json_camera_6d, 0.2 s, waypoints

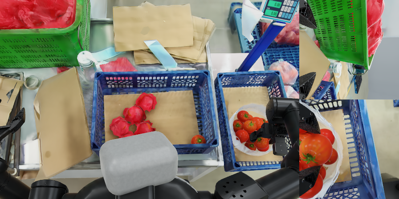R 538 209 1273, 1 50 86, -99 -10 7, 71. L -493 11 953, 33 -74 59, 94 31 -13, 92. Camera 1397, 1 -38 -92
{"right": {"position": [0.538, 0.209, 1.273], "rotation": [-0.127, 0.857, -0.500, -0.992, -0.105, 0.072], "gripper": 0.071}, "left": {"position": [-0.493, 0.011, 0.953], "rotation": [0.082, -0.596, -0.799, 0.942, 0.308, -0.133], "gripper": 0.092}}

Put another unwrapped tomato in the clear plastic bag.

{"right": {"position": [0.537, 0.213, 1.279], "rotation": [-0.129, 0.857, -0.499, -0.992, -0.106, 0.076], "gripper": 0.069}, "left": {"position": [-0.493, 0.011, 0.953], "rotation": [0.082, -0.596, -0.799, 0.942, 0.308, -0.133], "gripper": 0.092}}
